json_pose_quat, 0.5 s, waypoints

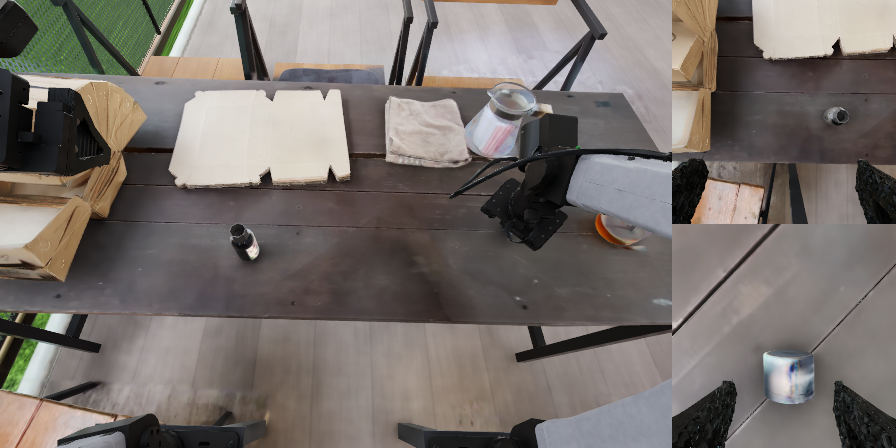R 367 -322 33, 27 -30 -91, -73 -68 1, 62. L 273 278 305, 45 1 -89, 0 -100 -1, 94. Camera 72 8 537, 49 -1 -87, 2 -100 2
{"right": {"position": [0.367, -0.322, 0.033], "rotation": [0.088, 0.898, -0.388, 0.188], "gripper": 0.062}, "left": {"position": [0.273, 0.278, 0.305], "rotation": [0.004, -0.973, 0.002, -0.231], "gripper": 0.094}}

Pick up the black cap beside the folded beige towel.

{"right": {"position": [0.371, -0.328, 0.019], "rotation": [0.085, 0.899, -0.386, 0.190]}}
